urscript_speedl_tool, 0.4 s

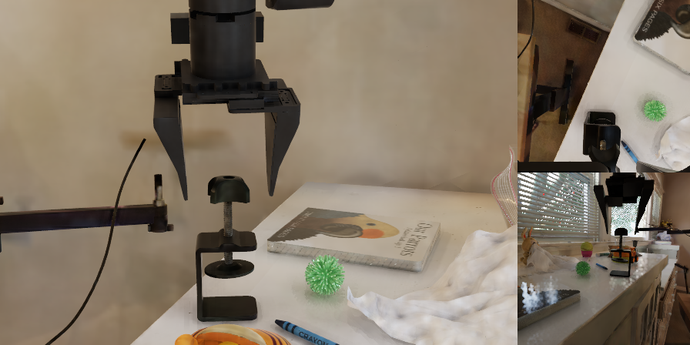R -27 129 557, -1 97 23, 99 -2 12, 72. Camera 253, 0 21 98, 100 0 0

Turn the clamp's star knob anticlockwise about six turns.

speedl(in_tool([0.006, -0.003, -0.001, -0.36, -0.03, 1.75]), a=5)
rq_move(8)
